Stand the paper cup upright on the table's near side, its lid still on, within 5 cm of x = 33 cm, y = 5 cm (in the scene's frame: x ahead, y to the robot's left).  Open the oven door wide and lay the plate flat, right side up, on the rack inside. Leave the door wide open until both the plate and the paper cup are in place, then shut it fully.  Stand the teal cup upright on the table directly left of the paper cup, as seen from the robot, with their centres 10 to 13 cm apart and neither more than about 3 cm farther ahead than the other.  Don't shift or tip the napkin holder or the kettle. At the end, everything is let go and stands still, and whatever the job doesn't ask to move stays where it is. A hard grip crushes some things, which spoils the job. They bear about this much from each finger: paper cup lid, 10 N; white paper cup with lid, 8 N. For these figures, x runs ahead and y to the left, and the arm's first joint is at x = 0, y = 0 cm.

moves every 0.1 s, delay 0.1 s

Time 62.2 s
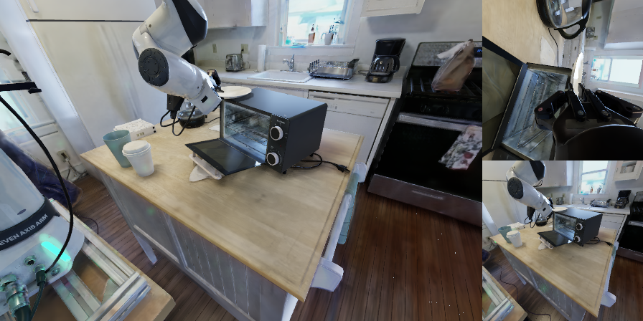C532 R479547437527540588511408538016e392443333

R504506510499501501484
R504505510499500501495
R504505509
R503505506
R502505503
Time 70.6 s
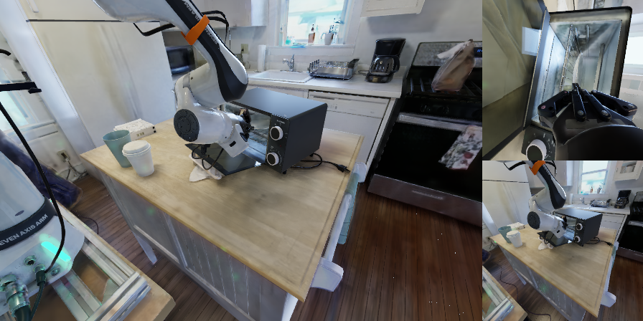C532 R506575422542539582516408536003e413454349

R504507509499503503497
R504507509499503503497
R502505507499504504497
R500504506499504504497
R498503505499503504497
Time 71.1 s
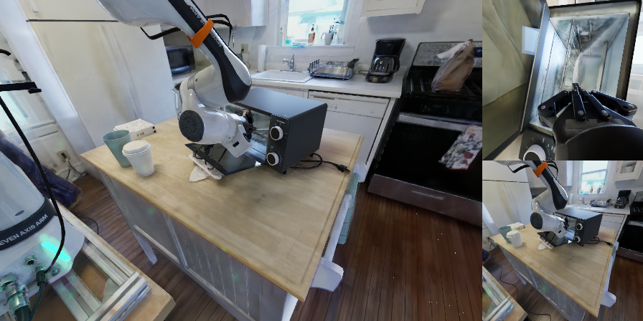C532 R508576424542539582516408536003e415456350

R497503504499503503497
R497503503499503503497
R497503503499503503497
R497503502499502503497
R497503501
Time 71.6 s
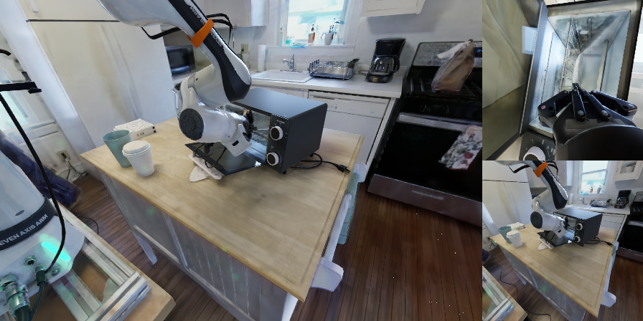C532 R508576425543540581519408536003e414456351

R497503500
R497503498
R497503498
R497503498
R497503498
R497503498
R497502498
R498502498
R498502498
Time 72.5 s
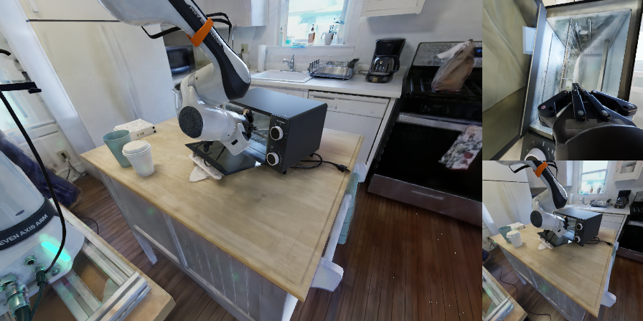C532 R508577425543541580520409536003e414456351

R498502498
R498502498
R498501498
R498501499
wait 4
R500499500500500500514
R500499500500500500511
R500499500501500499511
